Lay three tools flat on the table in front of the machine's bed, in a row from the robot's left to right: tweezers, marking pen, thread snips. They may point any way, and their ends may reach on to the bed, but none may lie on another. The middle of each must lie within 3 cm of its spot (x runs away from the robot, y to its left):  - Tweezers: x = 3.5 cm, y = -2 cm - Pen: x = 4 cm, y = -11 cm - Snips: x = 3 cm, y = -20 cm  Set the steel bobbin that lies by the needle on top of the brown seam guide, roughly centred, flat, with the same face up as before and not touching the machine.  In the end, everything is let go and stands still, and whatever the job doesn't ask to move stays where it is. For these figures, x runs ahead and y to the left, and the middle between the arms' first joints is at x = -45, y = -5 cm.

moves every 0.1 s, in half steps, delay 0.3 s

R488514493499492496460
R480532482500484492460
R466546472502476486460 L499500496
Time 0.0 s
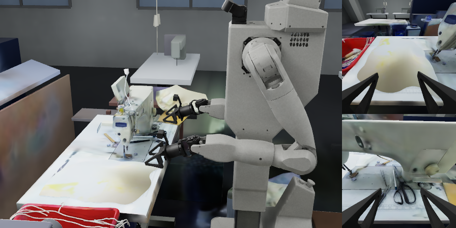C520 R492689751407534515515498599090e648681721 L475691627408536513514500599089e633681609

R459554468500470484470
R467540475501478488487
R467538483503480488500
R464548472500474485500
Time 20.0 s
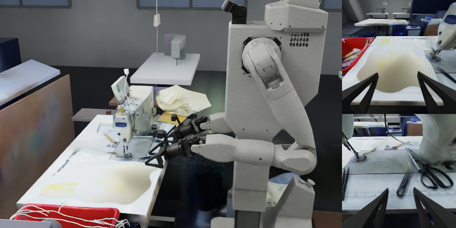C520 R493711727411544515517500599057e649680714 L475691627408536513514500599089e633681609

R497502505
hold
hold
hold
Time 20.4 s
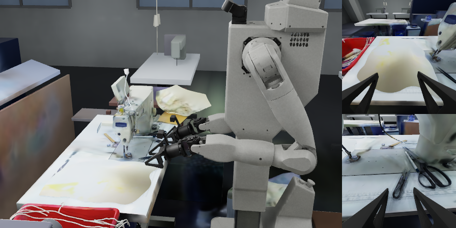C520 R492713730413545519521499598057e648681716 L475691627408536513514500599089e633681609

R487506503498502499500
R474510505
R468512504
R469512508e470514521
R475516508e477512525
R479518509
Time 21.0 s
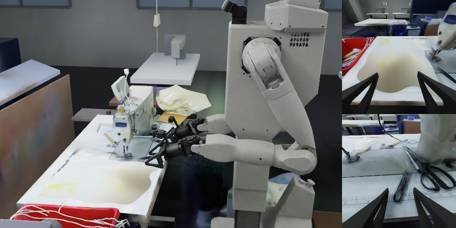C520 R489714730413545519521500598057e645682716 L475691627408536513514500599089e633681609

R486510505502500501490
R491504502500500500490
R493502502500500500485
R494502500500500500491
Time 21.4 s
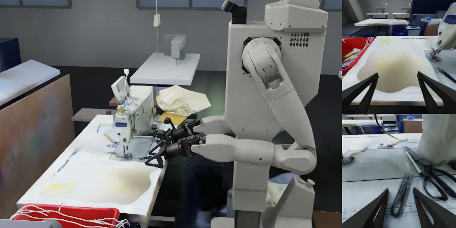C520 R484717731413545519522500598055e640684718 L475691627408536513514500599089e633681609

R494502500500500500485e493502517
R496504501501500498490e493502519
R495502503501500498485
R495502505501500498491
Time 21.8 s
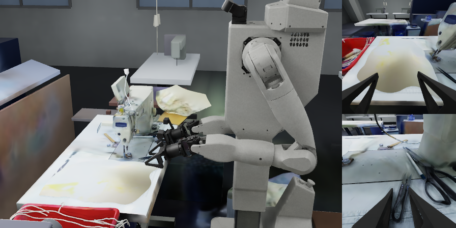C520 R483717731412544519522501598034e639685719 L475691627408536513514500599089e633681609

R497502503500500500480
R499502504500500500483
R501504502500500500484
R501504502501500498484
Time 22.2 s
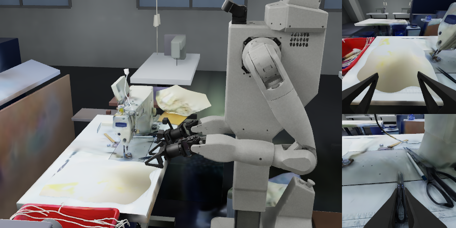C520 R482717731413544519522501598018e638685721 L475691627408536513514500599089e633681609

R501504502501500498484
R504494501
R506484500
R508476500
R508470500
R506482500
R504492501
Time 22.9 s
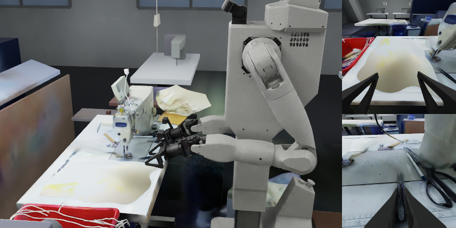C520 R482715731413545519522501598017e638685721 L475691627408536513514500599089e633681609

hold
hold
hold
hold
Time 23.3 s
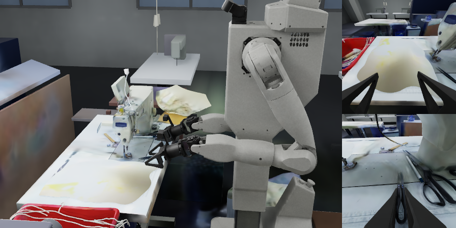C520 R482712731413545519522501598017e639685721 L475691627408536513514500599089e633681609

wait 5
R507500488
R516500477500496500490
R519516474
R516528477500494500490
R509522490
R503516495
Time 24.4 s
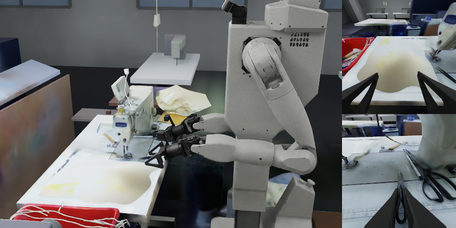C520 R484712730413545519521500598017e640684721 L475691627408536513514500599089e633681609

R499510498
R499506498499500502518
R499502498499500502518
R499502498499500502515
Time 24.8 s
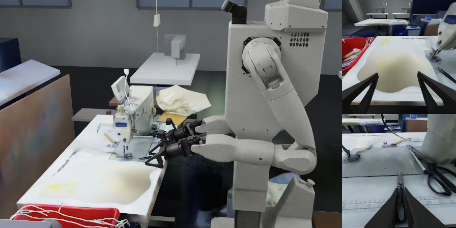C520 R486717727413546517519500598017e642683721 L475691627408536513514500599089e633681609

hold
hold
hold
hold
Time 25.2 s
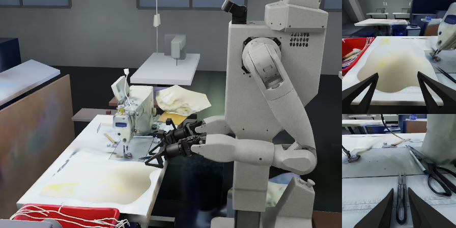C520 R486717728412545517519501598033e642683721 L475691627408536513514500599089e633681609

R498490499
R498482499
R500476500
R500470500
R501480498
R502494499
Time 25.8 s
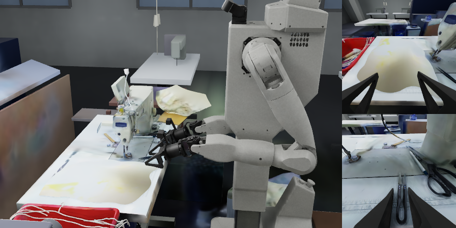C520 R486715727412544517519501598033e642683721 L475691627408536513514500599089e633681609

hold
hold
hold
hold
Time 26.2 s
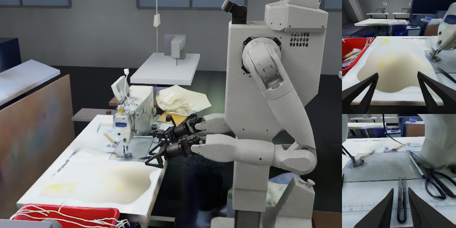C520 R486711727412544517519501598033e642683721 L475691627408536513514500599089e633681609

R494500515501496496490
R486498529500490494490
R474496551500484492495
R464488573502482492500
R466488563503484495500
R470490552503486497500
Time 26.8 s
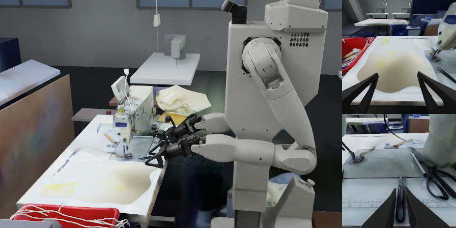C520 R486713728413547513515501599022e642684723 L475691627408536513514500599089e633681609

R475498539499486496500
R479500532500488494500
R481498534501492496500
R480494530501494498500
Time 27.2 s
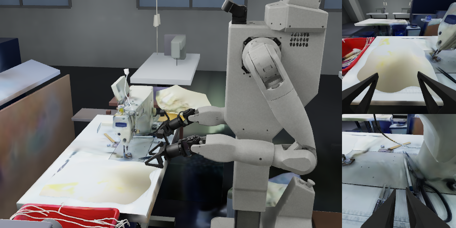C520 R479711741414551503503500600023e635685738 L475691627408536513514500599089e633681609

R488498515
R490502508
R487506503500498500500
R485508500
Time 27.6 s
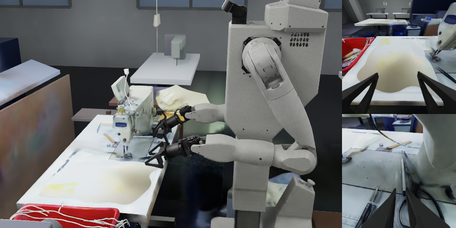C520 R476711746415553498498500600023e631685745 L475691627408536513514500599089e633681609

R484504500498498499500
R483502502
R485502502
R491502502
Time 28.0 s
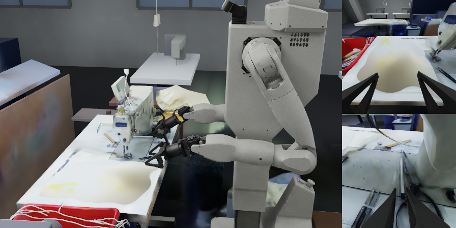C520 R474713747416554498497500600023e629685747 L475691627408536513514500599089e633681609

R496500499
R497498497
R497498497
hold
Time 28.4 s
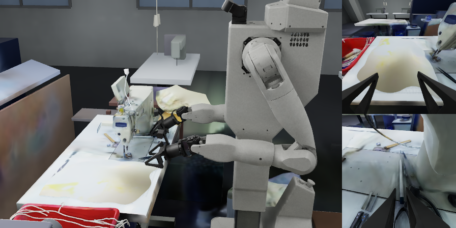C520 R472713748416554498497500600023e627686747 L475691627408536513514500599089e633681609

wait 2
R490504499500498500500
R479508501502496501500
R475512502
R474510503
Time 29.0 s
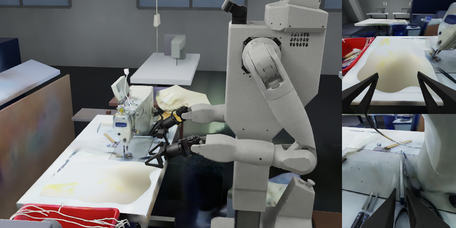C520 R472713747416555497496500600023e626686747 L475691627408536513514500599089e633681609

R479512503
R482512499
R490508499499500502478
R498506499500500500478
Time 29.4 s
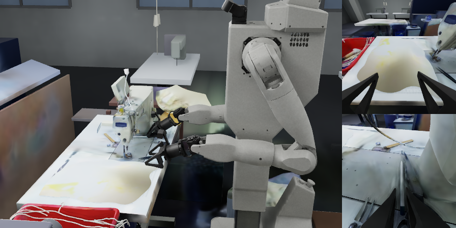C520 R468716748416554496495500600023e622686748 L475691627408536513514500599089e633681609

R500502500500500500491
R502502499500500500493
R502502501500500500493
R502502499500500500493
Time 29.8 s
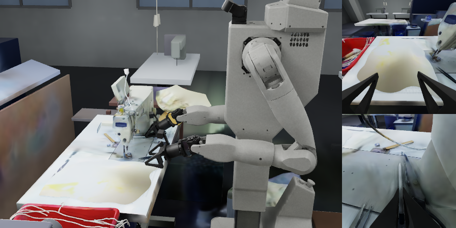C520 R465717748416554496495500600008e620686748 L475691627408536513514500599089e633681609

R504492499
R506482500
R508476500
R508470502
R505480503
R501492502
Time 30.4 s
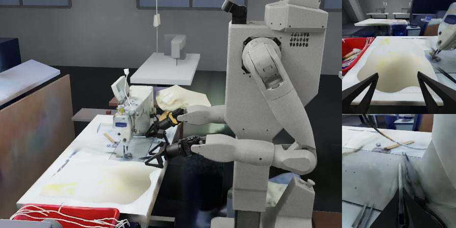C520 R466716747416554495494500600008e621686748 L475691627408536513514500599089e633681609

hold
hold
hold
R507498483
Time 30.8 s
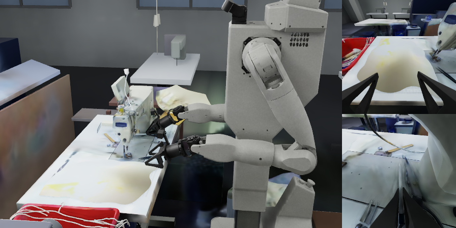C520 R467712747415553495494500600008e622686748 L475691627408536513514500599089e633681609

R512496464
R520496441
R525496424498500499493
R526494426
R524496432
R523496431500502500493
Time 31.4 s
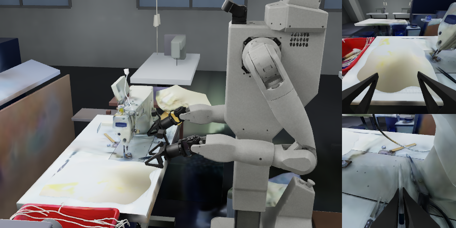C520 R469712742416554496495499600008e624686746 L475691627408536513514500599089e633681609

R524498428
R517498451
R517500453498502499493
R519502451
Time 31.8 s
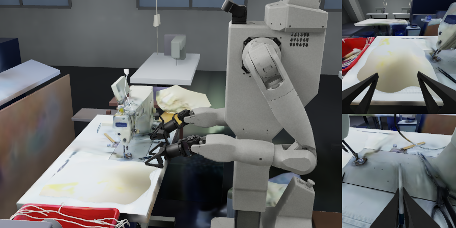C520 R474711726416554497496499600008e628687737 L475691627408536513514500599089e633681609

R521502437
R518502441
R512510462
R508514479
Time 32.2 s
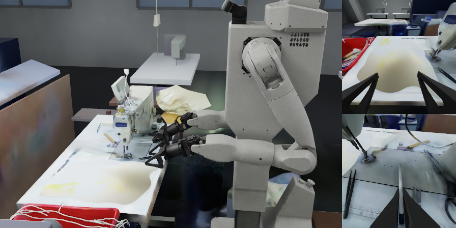C520 R478712717416554498497499600008e631687731 L475691627408536513514500599089e633681609

R507518473499504502493
R506520477
R503518488
R500510500502500501516
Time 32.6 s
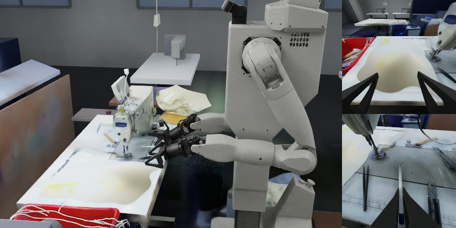C520 R480714709416554498497500600008e634686726 L475691627408536513514500599089e633681609

R498504506502500501516
R499502504502500501513
hold
hold
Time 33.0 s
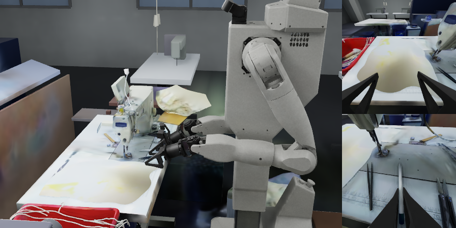C520 R481716705416554497497501600010e634686724 L475691627408536513514500599089e633681609

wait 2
R499490502
R500482500
R500474500
R498468499
R498478499
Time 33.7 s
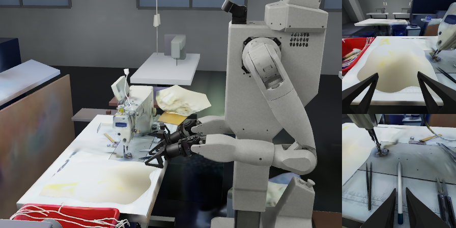C520 R481717706416554497497501600023e634686724 L475691627408536513514500599089e633681609

R500492500
hold
hold
hold
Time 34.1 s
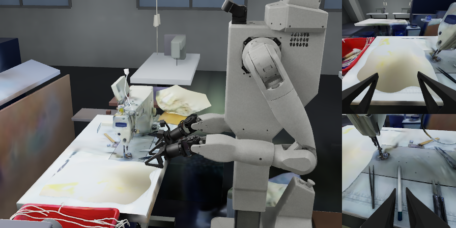C520 R481713706416554498497500600023e634686724 L475691627408536513514500599089e633681609

hold
R510490503500496500528
R521482506500492500528
R541468511500482500516
R560464516498478499500
R569458523500476500500
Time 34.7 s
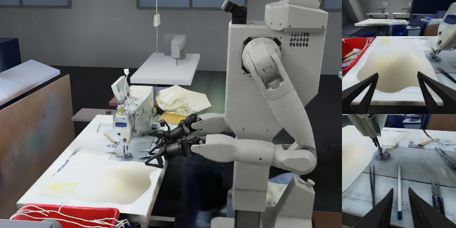C520 R482711706416554496496500600042e635686726 L475691627408536513514500599089e633681609

R569458523502474499500
R555466513502478499500
R540474513502484501500
R521488506500492500500
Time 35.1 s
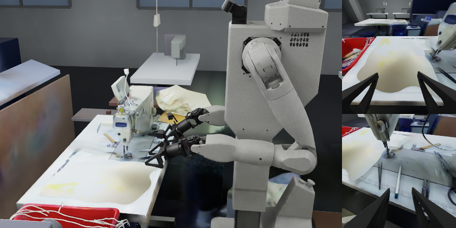C520 R491704708417553485483501599050e643683737 L475691627408536513514500599089e633681609

R508498500
hold
hold
hold
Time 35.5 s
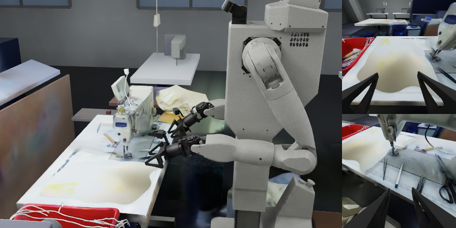C520 R499699711419554476471499596050e648678749 L475691627408536513514500599089e633681609

hold
hold
hold
hold
